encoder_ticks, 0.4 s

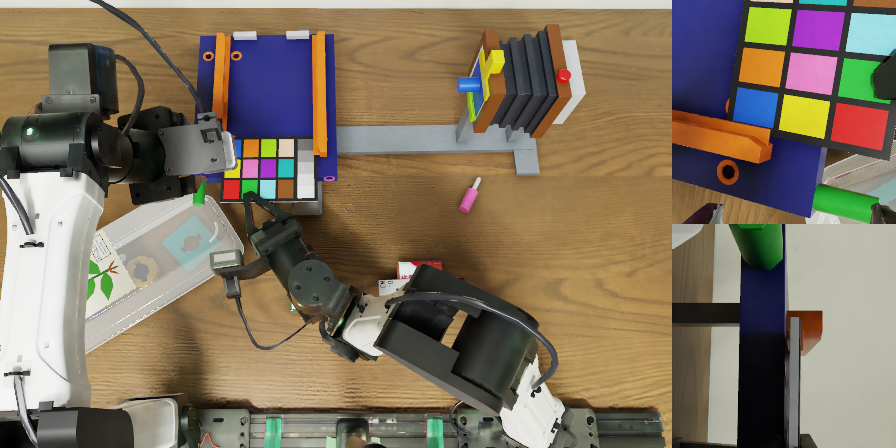R joints 61 121 46 75 27 -91, 318 148 138, 84 54 0, 1 -1 100, 3. L joints 3 84 85 -67 23 84, 333 207 242, 38 -36 -85, -92 -16 -34, 42. Camera 22 31 890, 33 -1 -94, 0 -100 1
2739,3426,2577,2905,2357,1013,3,2086,3006,3013,1282,2314,3003,42

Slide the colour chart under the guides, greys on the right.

2721,3441,2599,2904,2339,1001,0,2086,3006,3013,1282,2314,3003,40
